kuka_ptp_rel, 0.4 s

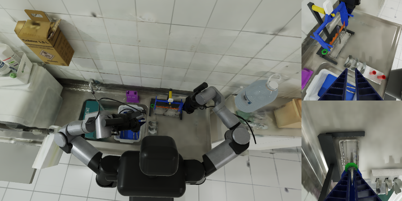R joints -88 -80 67 -93 -112 79 40, 404 -223 285, 3 22 -98, -100 9 -1, 11. L joints -68 75 -8 -136 111 78 73, 269 48 450, 26 -67 -70, -93 -36 0, 17. Camera 53 12 1326, 37 0 -93, 2 -100 1

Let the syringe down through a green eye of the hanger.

R: PTP_REL {A1 0.55, A2 0.73, A3 0.20, A4 1.06, A5 -0.28, A6 -0.23, A7 -0.54}
R: GRIP(0.0)
L: GRIP(15.8)
